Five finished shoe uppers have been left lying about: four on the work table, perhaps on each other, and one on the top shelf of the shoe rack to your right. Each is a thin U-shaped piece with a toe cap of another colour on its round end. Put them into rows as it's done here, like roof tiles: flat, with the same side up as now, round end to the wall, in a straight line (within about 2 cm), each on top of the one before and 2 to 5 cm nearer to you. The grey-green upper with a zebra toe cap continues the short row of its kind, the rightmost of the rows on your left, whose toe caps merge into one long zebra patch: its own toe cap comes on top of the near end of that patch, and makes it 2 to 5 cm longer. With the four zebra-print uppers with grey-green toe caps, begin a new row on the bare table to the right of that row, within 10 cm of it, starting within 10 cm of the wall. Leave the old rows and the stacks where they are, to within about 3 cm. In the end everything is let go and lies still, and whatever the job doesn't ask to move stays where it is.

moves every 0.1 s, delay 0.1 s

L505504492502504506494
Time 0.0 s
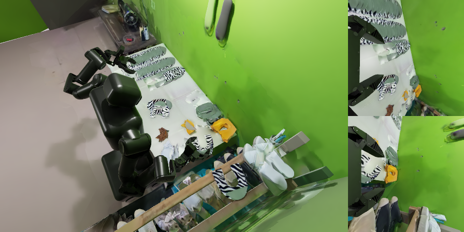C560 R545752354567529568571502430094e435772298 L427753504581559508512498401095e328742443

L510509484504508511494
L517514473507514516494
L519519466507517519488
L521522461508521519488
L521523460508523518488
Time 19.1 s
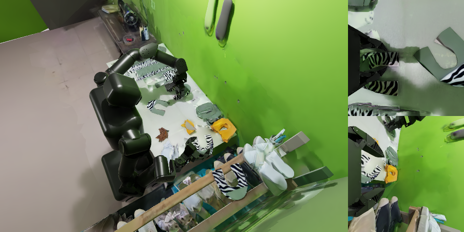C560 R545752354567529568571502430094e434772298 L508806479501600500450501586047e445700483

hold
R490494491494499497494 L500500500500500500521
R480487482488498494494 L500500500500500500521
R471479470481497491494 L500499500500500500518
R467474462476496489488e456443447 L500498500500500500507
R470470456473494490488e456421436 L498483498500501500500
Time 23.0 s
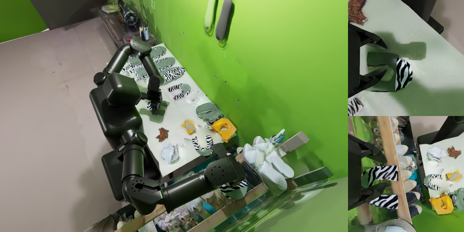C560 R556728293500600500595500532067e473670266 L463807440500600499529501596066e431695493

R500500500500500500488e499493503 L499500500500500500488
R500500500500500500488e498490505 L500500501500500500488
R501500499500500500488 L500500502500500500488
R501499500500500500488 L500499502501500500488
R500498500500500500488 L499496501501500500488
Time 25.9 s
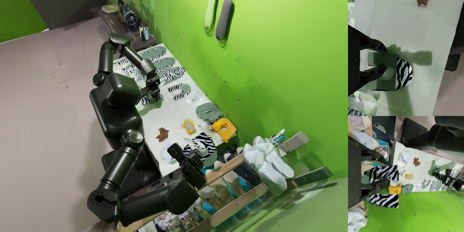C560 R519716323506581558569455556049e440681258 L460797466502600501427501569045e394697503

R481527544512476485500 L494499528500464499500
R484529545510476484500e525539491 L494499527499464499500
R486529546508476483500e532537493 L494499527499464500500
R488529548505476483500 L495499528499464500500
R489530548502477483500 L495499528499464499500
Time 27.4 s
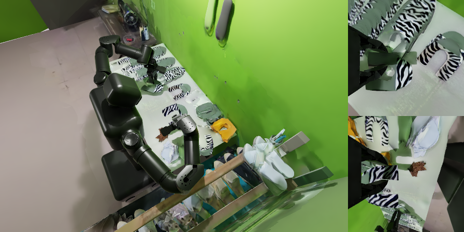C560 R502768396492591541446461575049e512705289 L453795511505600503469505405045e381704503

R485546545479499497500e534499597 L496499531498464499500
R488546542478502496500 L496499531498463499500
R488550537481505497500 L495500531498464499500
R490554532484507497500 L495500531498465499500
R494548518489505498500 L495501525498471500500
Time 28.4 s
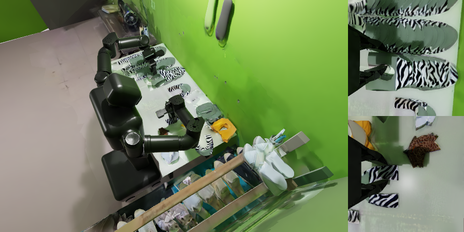C560 R494807421500600500450500587049e523716345 L451793532505600504555500417045e386706504

Le501495500
hold
hold
hold
hold
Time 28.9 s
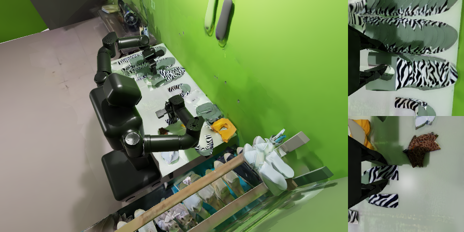C560 R494807421500600500450500587049e523715346 L451793531505600504555500417045e385705504

hold
hold
hold
R500499500500500500519 L500511499
R500499500500500500519 L500522497
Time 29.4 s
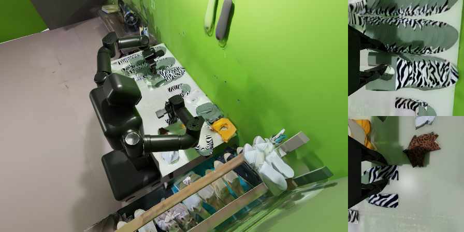C560 R494807421500600500450500587051e523715346 L451794532505600504555500417045e385706504

R500499500500500500515 L498525496
R500498500500500500506 L498522497
R501484499501499500500 L499516498
R503470498501498499500 L498512498
R516477490506487497500 L498506499
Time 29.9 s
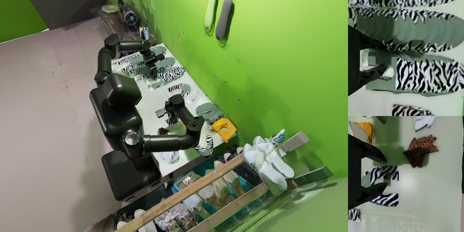C560 R494803420500600500450500586067e523713343 L451803531505600504555500417045e386708504

R526490481511477495500 L498503499
R533503469511474495500
R533507466510473496500
R535508461506474497500
R537505460505474497500e497486464
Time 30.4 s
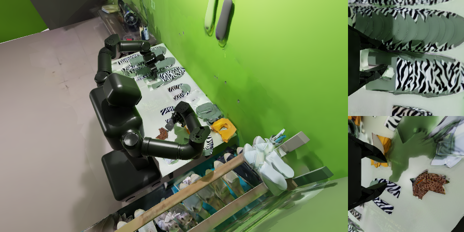C560 R508801409503598519417491556067e525706326 L451804531505600504555500416045e386708504

R540501458503475496500
R539499455499477496500
R537496456495477496500
R537493456492477496500
R534490460489478496500
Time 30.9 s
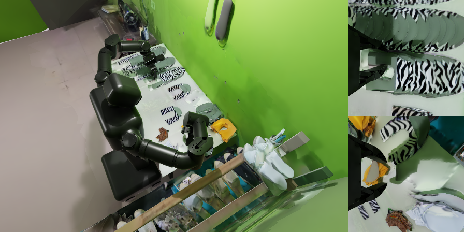C560 R527801387499598519401497512067e523700313 L451804531505600504555500416045e386708504

R530489462487479496500
R522490471488482498500
R515492478490487499500e499479508
R507496489495494499500e499486506
R503499495
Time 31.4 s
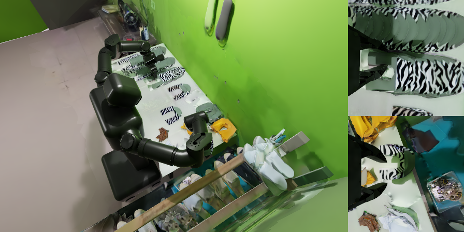C560 R540796373500600501402500481067e522692313 L451804531505600504555500417045e386708504

hold
hold
hold
R496515499497499499500 L500500500500500500522
R493529498494499498500 L500500500500500500522
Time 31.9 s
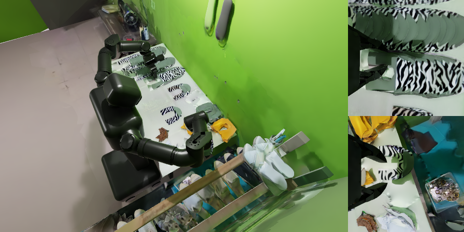C560 R540797372501600500402501481067e522691314 L451804531505600504555500417047e386708504

R493528497495500499500 L500499501500500500518
R498519499 L500498501500500500507
R500509500 L502482497
R500503501 L504467493
L515469470500501500500
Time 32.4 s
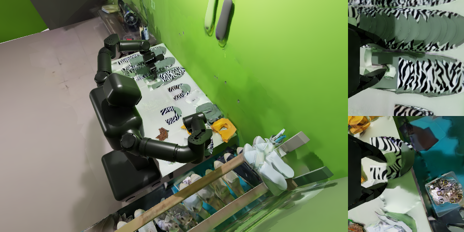C560 R538807371503600495402502480067e524696319 L450801529504600503555501417066e386708504

L522479449
L524492435499503500500
L523499434
L523502432499503501500
L522503431499503502500
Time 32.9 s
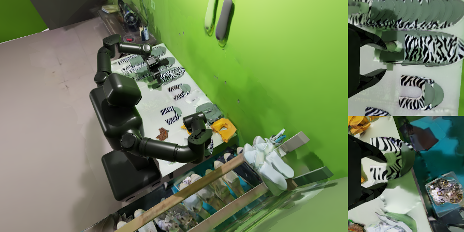C560 R538807372503600495402502480067e524696319 L461794503504600503555501416066e386706504

L522503431499503502500
L521503431499502501500
L521503432499502501500
L521502432499503502500e546496494
L522501433499503501500e551496491
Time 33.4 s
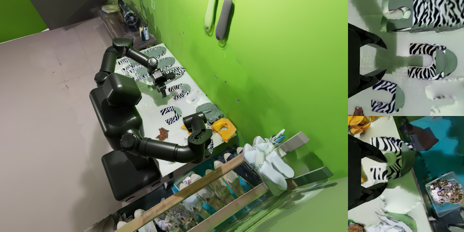C560 R538807372503600495402502480067e524696319 L473795468501600501553501415066e402707503

L521501437
L516501449500501501500
L512500459
L508500479
L502499493
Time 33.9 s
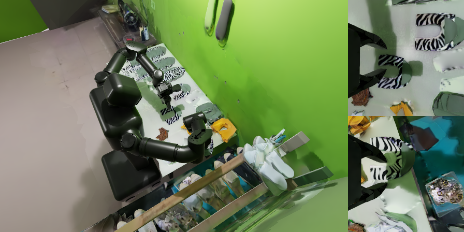C560 R538807372503600495402502480067e524696319 L482796443499600501551501414066e422707498

L501499500
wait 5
R500500500500500500494 L499511500499502500500
R500500500500500500494 L498522500
R500500500500500500488 L496526500
R500500500500500500488 L496524500500501501500
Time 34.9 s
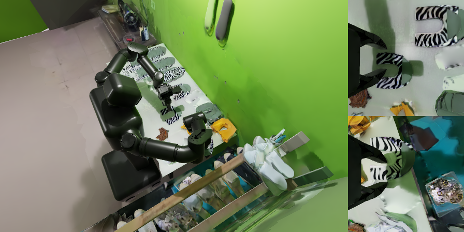C560 R538807372503600495402502480062e524696319 L482801442500600500550500413066e424709497

R500499500500500500488 L498517500
R501500499500500500488 L498512500
R501499499500500500488 L499506500
R500497498500500500488 L499503500
R500492498500500500488
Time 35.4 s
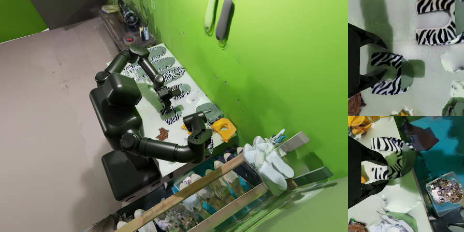C560 R538806372502600495402501480049e524695319 L482807442499600500549501413066e425712497

R500486498500500500494
R500480499500500500494
R500477500500500500494
R501485502501500499504
R501495501
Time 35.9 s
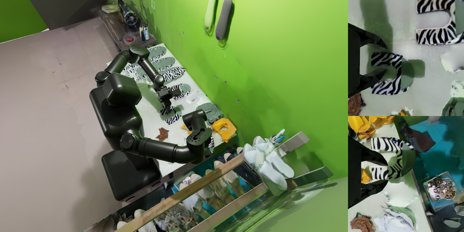C560 R538798372502600495402501480048e523691318 L482807442499600500549501413066e425712497

hold
hold
hold
L500501500500500500494
L500501500500500500494
L500501500500500500488
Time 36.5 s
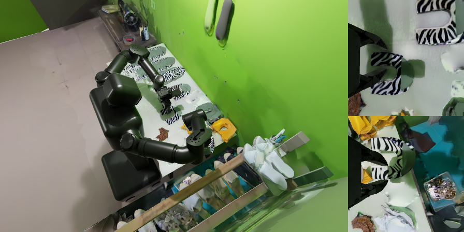C560 R538798372503600495402502480048e523691317 L482807442499600500549501413064e425712497

L500500500500500500488
L500500500500500500488
L500500499500500500488
L499499499500500500488
L499496499500500500488
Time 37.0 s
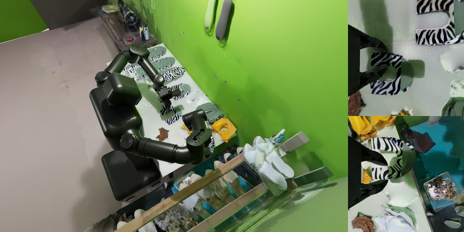C560 R538798372503600496402502480048e523691317 L482807442499600501549501413051e425712497

L499489499500500500488
L500483500500500500494
L502478501500500499494
L501476500500500499494
L501484500500500499504
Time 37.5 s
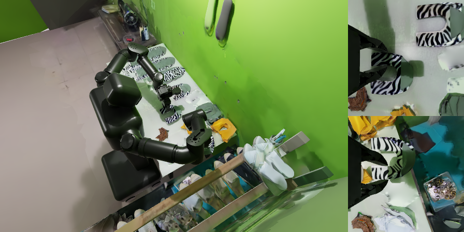C560 R538798372503600496402502480048e523691317 L481801442499600500549501413049e424710497

L502494500
hold
hold
R493494506500492501500 L502498514
R487488513500484501500 L504497527
R478484521500475501500 L508495546
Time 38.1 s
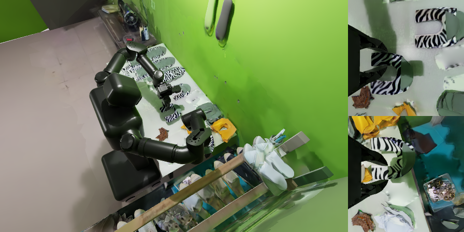C560 R537796373502600496404501473048e522689318 L481798445499600500548500412049e422708498

R473484525500469502500 L509495555
R470488526499466502500 L510494562
R471492525499466501500 L510494562500498500500
R470497525500466502500 L510495563
R470499525500466502500e494482525 L510495564
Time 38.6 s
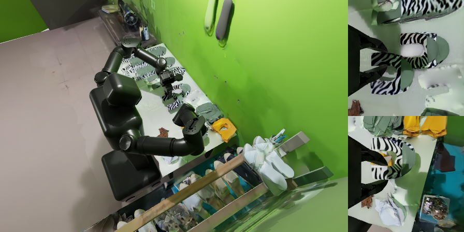C560 R524790387502600498434500425048e521680325 L485795472499600499548500412049e415705501

R470502525499467501500e494484529 L508503559
R472503525499466500500 L508511554
R471507525500466501500 L504520532
R471508524500467502500 L502524514
R471509525499467501500 L500520502
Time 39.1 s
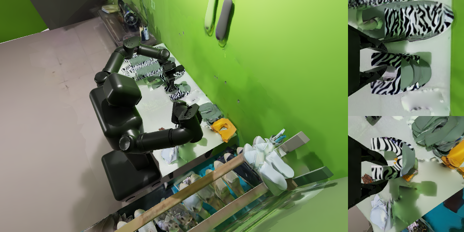C560 R508791401501600500491500400048e518675338 L488800496500600500549500413049e418706500

R472509526499467501500e492499536 L500513501
R472515526500468501500 L501505500
R477521525501469500500
R484528514500481501500
R492532506499492500500
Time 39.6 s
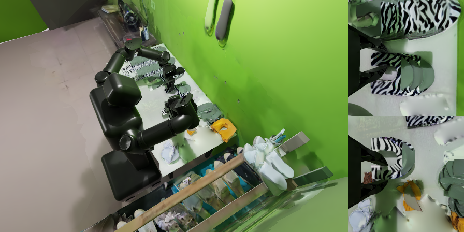C560 R495798414500600501546501411048e515677354 L488805497499600500549500413049e419708499

R497525500499497500500
R498516500
R501507500
R500504499
hold
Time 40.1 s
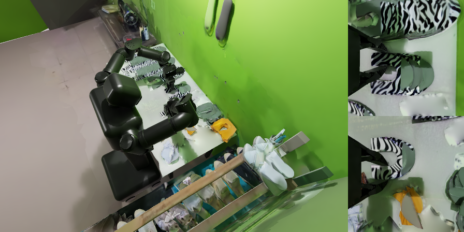C560 R493806415500600501550501413048e515683360 L488805497499600500549500413049e419708499

Re497498504
Re497498504
hold
hold
hold
